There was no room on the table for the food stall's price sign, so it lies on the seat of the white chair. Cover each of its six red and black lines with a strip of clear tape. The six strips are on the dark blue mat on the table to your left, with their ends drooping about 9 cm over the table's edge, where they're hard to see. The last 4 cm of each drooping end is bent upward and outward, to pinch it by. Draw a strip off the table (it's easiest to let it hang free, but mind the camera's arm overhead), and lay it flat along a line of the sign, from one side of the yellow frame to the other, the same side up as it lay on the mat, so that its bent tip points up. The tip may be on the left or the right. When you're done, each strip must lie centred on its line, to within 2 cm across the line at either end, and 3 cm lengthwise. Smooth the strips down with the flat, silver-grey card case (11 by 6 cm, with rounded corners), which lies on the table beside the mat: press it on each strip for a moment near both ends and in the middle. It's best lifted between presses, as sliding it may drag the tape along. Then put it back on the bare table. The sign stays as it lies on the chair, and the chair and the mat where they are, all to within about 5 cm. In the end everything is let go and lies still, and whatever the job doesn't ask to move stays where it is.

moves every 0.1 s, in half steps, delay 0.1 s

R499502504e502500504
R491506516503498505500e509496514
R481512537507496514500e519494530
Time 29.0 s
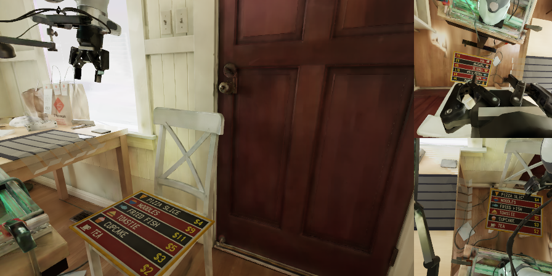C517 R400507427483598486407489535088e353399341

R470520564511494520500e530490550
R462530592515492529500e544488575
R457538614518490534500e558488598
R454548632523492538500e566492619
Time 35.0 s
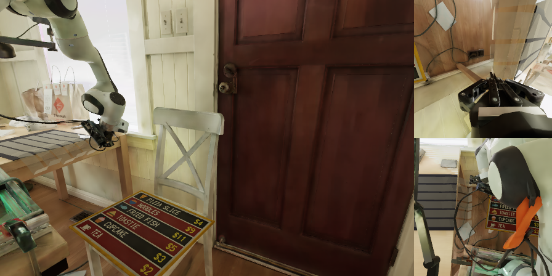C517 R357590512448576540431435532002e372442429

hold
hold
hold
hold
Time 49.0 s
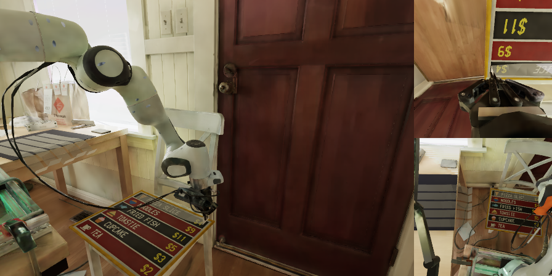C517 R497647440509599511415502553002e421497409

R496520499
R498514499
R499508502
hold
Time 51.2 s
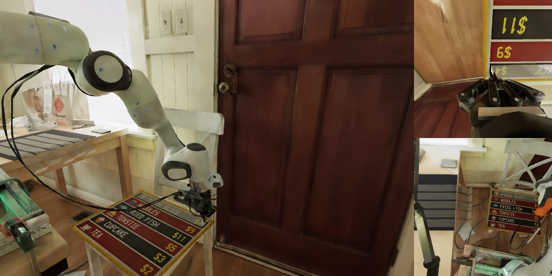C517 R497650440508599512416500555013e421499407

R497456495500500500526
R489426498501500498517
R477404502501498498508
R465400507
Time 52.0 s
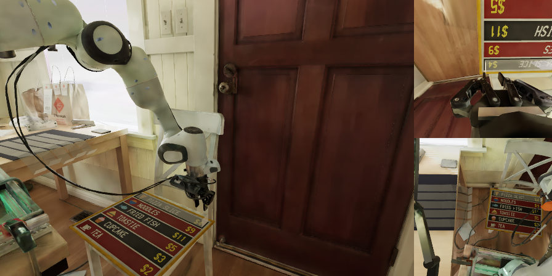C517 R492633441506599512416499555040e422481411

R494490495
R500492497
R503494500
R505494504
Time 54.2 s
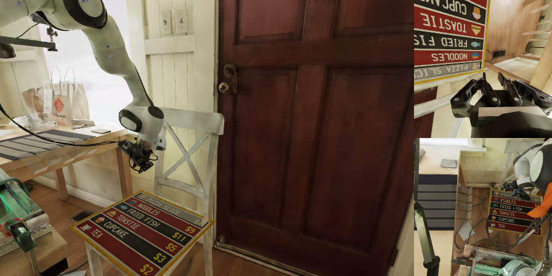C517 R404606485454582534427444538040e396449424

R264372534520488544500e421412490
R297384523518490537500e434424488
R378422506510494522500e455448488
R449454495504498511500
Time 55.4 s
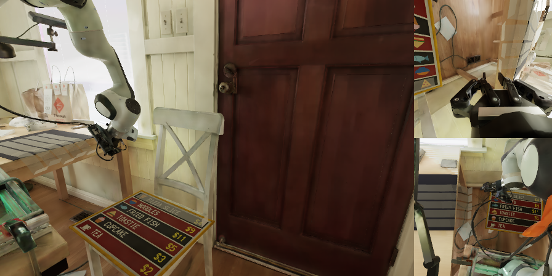C517 R371588489437567538438426528040e386437422

hold
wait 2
R471498512500500500500
R443496522
R445496521
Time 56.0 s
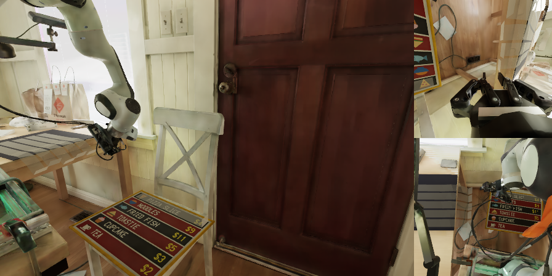C517 R368587491436567539439426527040e384437423

R436502524501498498500
R444508525
R458510521
R468522522
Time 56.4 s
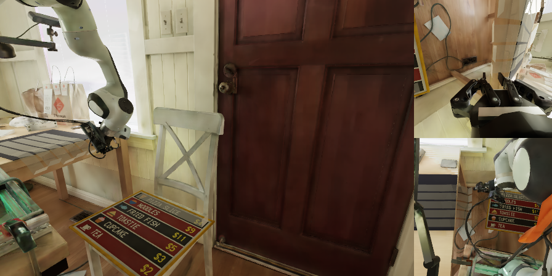C517 R358586494434565538440424526040e381437424

R474530520
R480536520
R484540518
R488542516
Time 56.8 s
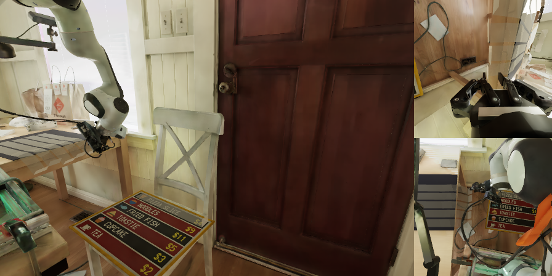C517 R353587496435565538440424526040e379437425

R491542516
R491542516
R491540516
R493538515502500494500
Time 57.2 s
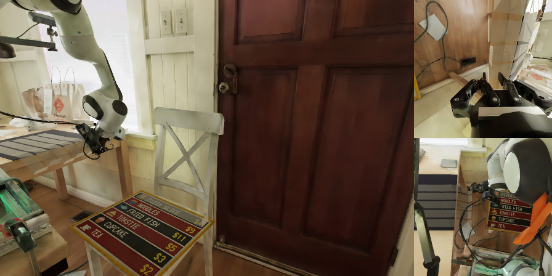C517 R351589497434565538440424526040e378440426

R494536513502500494500
R498532511501500493460
R501530508501500493460
R502526507501500493463
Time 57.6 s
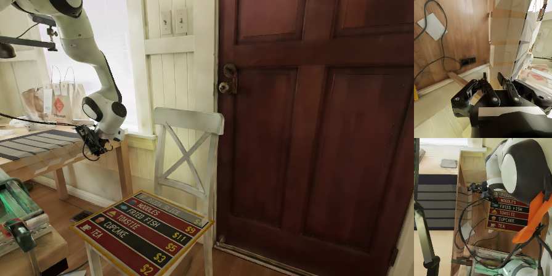C517 R350591498434565539440424526027e378441427

R502524507500500494473
R503524505500500494482
R503524505500500494493
R502522504
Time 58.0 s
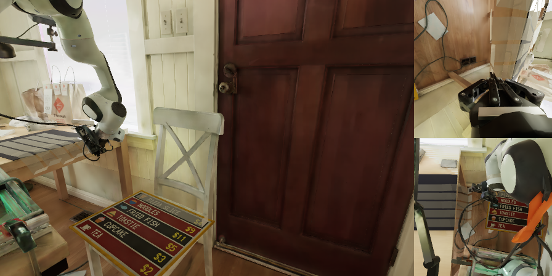C517 R351592498435566538439425526002e378442428

R500516503
R502508501
hold
R503496503
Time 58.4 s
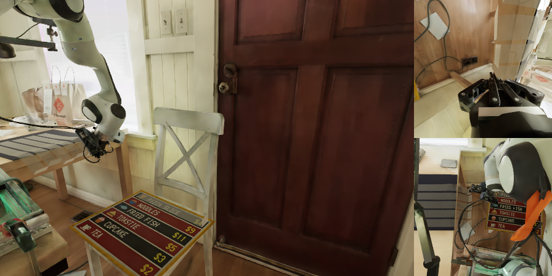C517 R350594499436567538438426526002e378444428

R502494501
R503496500
R501496498
R500496497
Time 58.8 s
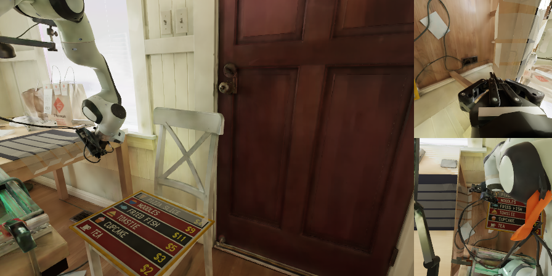C517 R351594499436567538438426526002e378444429

R500496497
R498496496
R498496496
R498496496
R498498496
R500498497
R500498497
R500498497
R500498497
R500498497
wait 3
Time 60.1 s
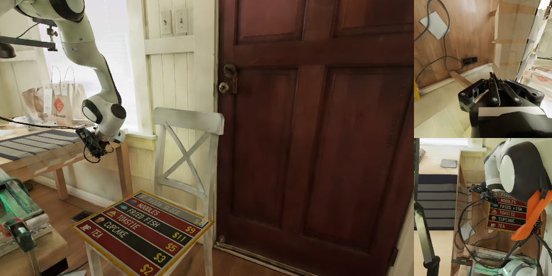C517 R351594499436567538438426526002e378444428

R500496500
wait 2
R514472493
R529448485498500499498
R549408477498502496498
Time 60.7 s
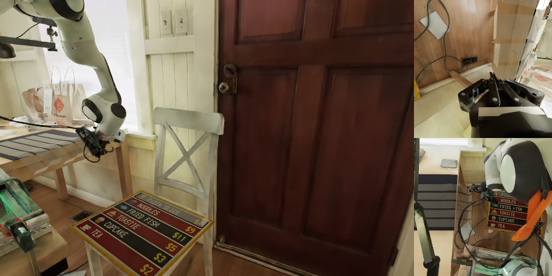C517 R352592499437567539438426526002e379440426

R562378469494500495498
R563354464492500493498
R557342462490500494498
R544338461490500494498
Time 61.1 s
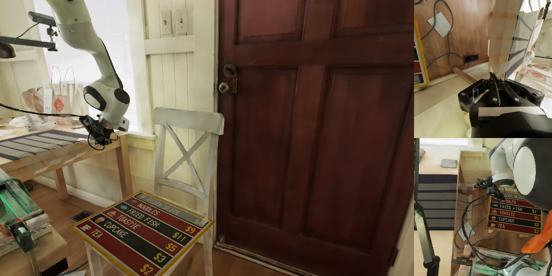C517 R362575496440570539434429527002e378428417

R536338462490500494498
R526338464489500491498
R518338468488500490498
R512336471488500490498
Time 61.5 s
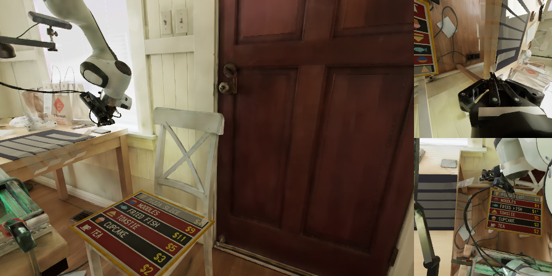C517 R369552493444575536430434529002e374412401

R508336475489502488498
R510336477489502488498
R510338477489502488498
R511340478489502488498
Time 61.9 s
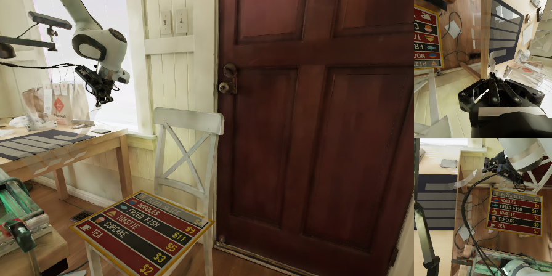C517 R372527491450580534426441531002e369403384

R514340478489502488498
R516342479488502487498
R517342483488502487498
R520352489489502488498
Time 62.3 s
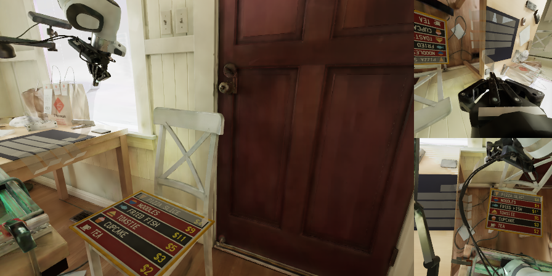C517 R374504488456584531422447533002e365398368

R522364493489502488498
R520410499491504492498
R516452503491504495498
R512484505491502498498
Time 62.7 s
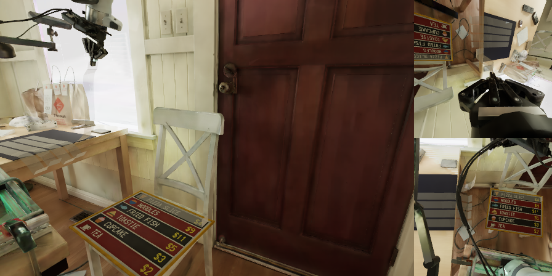C517 R375487486460586530420451534002e363397359

R510500506491502498498
R511500509491502498498
R511500509493502499498
R508498512
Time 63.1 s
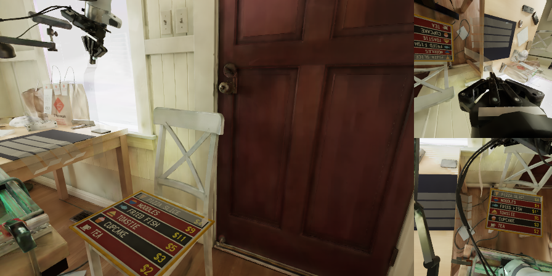C517 R376487486460587528419452535002e363397358

R508500512
R505500510
R502500507
hold
